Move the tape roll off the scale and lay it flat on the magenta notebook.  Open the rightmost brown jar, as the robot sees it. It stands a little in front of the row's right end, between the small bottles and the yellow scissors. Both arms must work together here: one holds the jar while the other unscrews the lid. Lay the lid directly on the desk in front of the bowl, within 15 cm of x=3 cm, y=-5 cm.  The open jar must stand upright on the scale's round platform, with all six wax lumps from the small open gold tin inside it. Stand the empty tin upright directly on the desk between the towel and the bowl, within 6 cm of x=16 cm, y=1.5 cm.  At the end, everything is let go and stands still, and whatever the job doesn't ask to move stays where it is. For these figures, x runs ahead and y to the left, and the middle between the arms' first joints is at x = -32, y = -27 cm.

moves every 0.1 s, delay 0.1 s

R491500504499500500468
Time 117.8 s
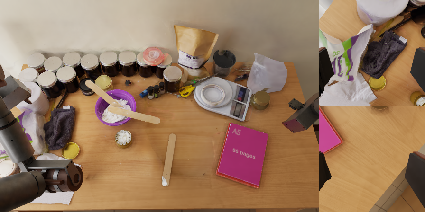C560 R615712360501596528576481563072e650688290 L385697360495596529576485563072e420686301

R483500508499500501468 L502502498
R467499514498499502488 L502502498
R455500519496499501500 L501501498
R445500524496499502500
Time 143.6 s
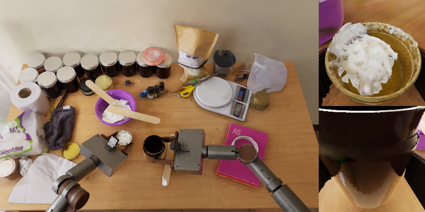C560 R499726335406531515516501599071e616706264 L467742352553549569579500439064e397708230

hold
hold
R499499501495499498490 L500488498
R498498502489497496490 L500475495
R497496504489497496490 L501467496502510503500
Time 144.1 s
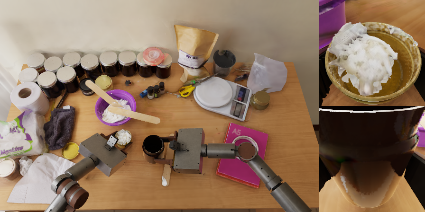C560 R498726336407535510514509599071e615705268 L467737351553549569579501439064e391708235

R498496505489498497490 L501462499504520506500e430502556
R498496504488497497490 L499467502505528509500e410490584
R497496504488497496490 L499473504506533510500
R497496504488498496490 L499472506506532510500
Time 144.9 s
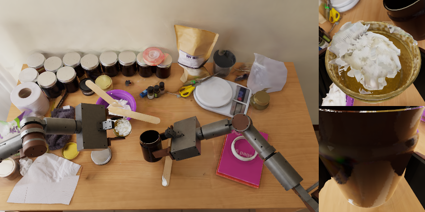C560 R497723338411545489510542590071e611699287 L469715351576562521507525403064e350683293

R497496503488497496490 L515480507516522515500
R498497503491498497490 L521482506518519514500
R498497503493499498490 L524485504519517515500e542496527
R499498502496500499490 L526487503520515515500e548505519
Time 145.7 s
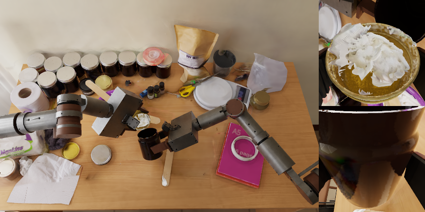C560 R496722339415547477510558581071e606695295 L485703356549583527441555441064e375668321

L506497498
hold
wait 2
L500502498508499504500
L501503496516499507500
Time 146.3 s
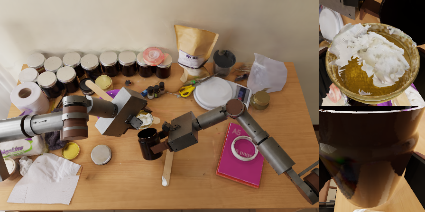C560 R496722339415547477510558581071e606695295 L485703356547582533439557445064e381673319

L503502494518500507500e521528481
L503502494518501507500e523533475
L503501494517500506500
L504502492516501506500
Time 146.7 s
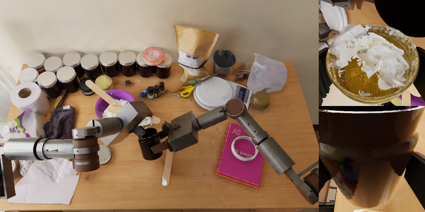C560 R496722339415547477510558581071e606695295 L486703354538574555432563462064e389683310

R500501500502500500490 L503501494516500505500e524540453
L502502492514500505500e521537450
R500502500502499501490 L503502492512500505500
R500502501503500501490 L502500495512500504500
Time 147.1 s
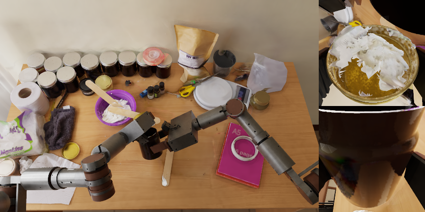C560 R495721340414547478509556582071e606695295 L488703352534564569427564476064e397696296

R500502500504500501490 L501502494512500504500e510521458
R500502500504500502490 L501502494512500504500e509519458
R500503501505500502490 L501505493511500505500
R500504500507500502490 L501504494511500505500
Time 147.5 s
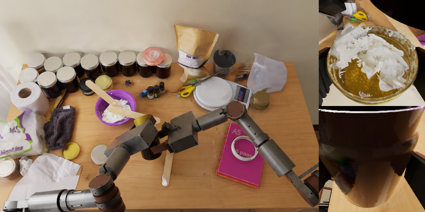C560 R495722340413546480508552585071e606696294 L488702350530552580423563489064e400703280

R499503501507500502490 L502503495512500505500e502510468
R500504501507500502490 L502503495512500505500e501509470
R500504501508500503490 L501504494512500505500
R500505501508500503490 L501504495512500505500
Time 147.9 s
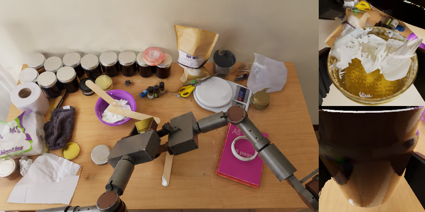C560 R495724340411544485506541591071e607698290 L489703348526535590418557501064e400707268

R499505501508500503490 L501502496512500505500e498505478
R499504501509500503490 L501502495512500504500e499505475
R499504501509500503490 L500503495511499504500
R499504501509500503490 L500504496510499504500
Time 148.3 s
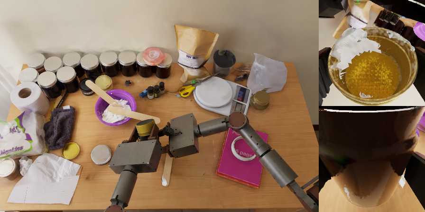C560 R495726341410541490504531595071e608699287 L490704346524522595414551511064e399709262

R499504502509500503490 L502503497511500504500e499502484
R499504502508500503490 L502502497511501504500e500503480
R499503501507500502490 L499504497508500504500
R499503501507500502490 L500503497508500504500
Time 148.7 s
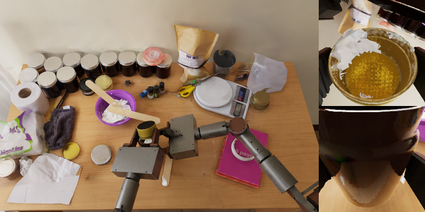C560 R494727342408538495503519598071e608701284 L491705344524508597412543518064e399709257

R500502501506500502490 L501501498507500502500e503501486
R500502501505500502490 L501501499505500502500e505502478
R500502501503500501490 L497502500
R500501499
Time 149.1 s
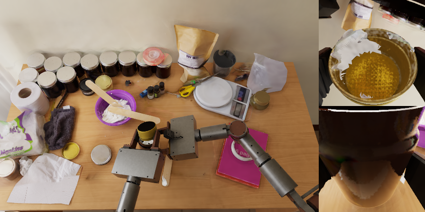C560 R494728343407535498502512599071e608702281 L491705344524499597410538522064e399710253

hold
hold
hold
R511495503502504500490 L488499502497497490500
R523490505503507501490 L476497503494494480500
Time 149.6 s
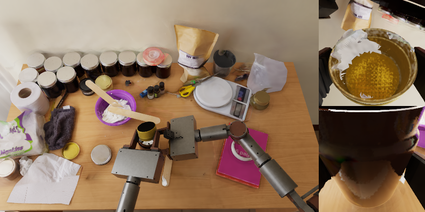C560 R495726343406535501505510599071e611702279 L489705344522500598413544520064e399710250

R538487509505511501490 L466498505490492470500e496500473
R550484514506515501490 L458501507487490462500e496500468
R554487521505516500490 L457507509486487458500
R554491527504516500490 L461511512486486456500
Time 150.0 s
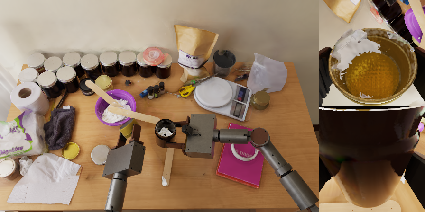C560 R515720350408532523525503597071e622704270 L472705347509509599449586497064e397710242

R550494534503515500490 L464513512486487455500
R547497539501514500490e508500494 L466515512486487456500
R544497544501513500490e502500502 L466516511486487456500
R541499546500512500490 L465516512486487455500e485500499
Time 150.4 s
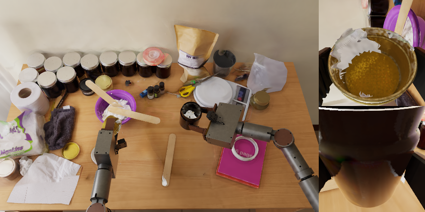C560 R535717367415531543545500589071e629704267 L457712352503527596519594473064e396709236

R540500547500512500490 L466516511486487456500e481500503
R540499549500512500490 L467515512486488456500
R536500544500511500490 L468516512487488458500
R532502540501510500490 L470520510487488461500
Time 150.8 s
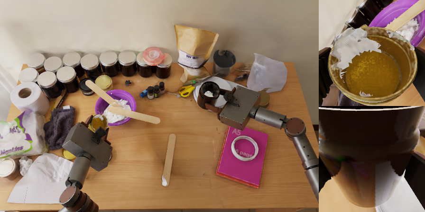C560 R552718388424531558561501579071e629703272 L444719357510543589579552466064e389709234

R522510532500506500490 L476525507490490468500e480497496
R514516525500503500490 L481532506492492474500e480497495
R507516517 L487535503493494481500
R502515510 L492533501495496486500
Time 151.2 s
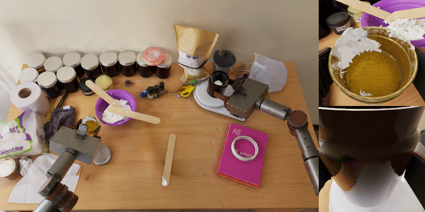C560 R559723399428531562566500576071e627702277 L436729360519548585595513472064e384708231

R501512504 L494523500497497492500
R500510501 L497514500499499497500
R500506500 L499512500
R500501500 L499510500
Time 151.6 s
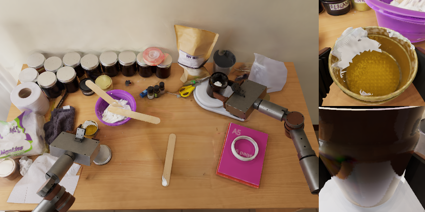C560 R560728401428531563566500575071e624702278 L435738360522549584597501474064e384707229

L499506500
hold
hold
hold
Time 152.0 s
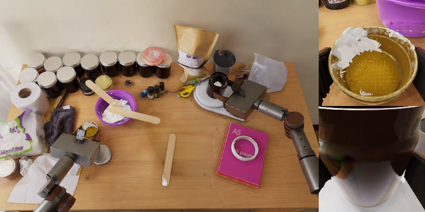C560 R560728401428531563566500575071e624702278 L435741360522549584597501474064e384707229

hold
hold
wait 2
R500500500500500500514 L500500500500500500514
L500500500500500500508
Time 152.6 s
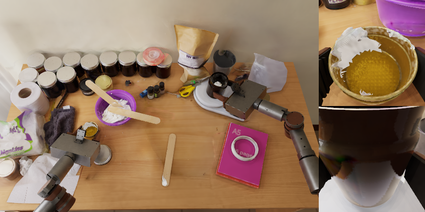C560 R560728401428531563566500575071e624702278 L435741360522549584597501474067e384707229

hold
hold
hold
hold
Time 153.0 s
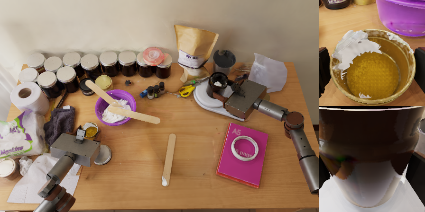C560 R559728401428531563566500575073e624702278 L435741360522549584597501474071e384707228

hold
R505498496 L498493492
R510496491 L496486485
R512495490 L496479482
R511494489 L496476481
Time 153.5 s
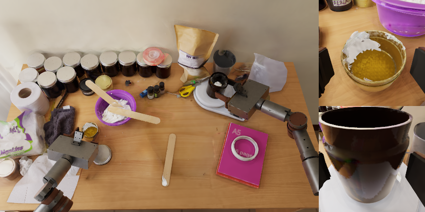C560 R562725398428530563566500575073e627702276 L433735355522549584597500475071e382706225

R515488486 L497480485
R519482483 L497483489
R521480482 L498491494
R521480482 L500498499
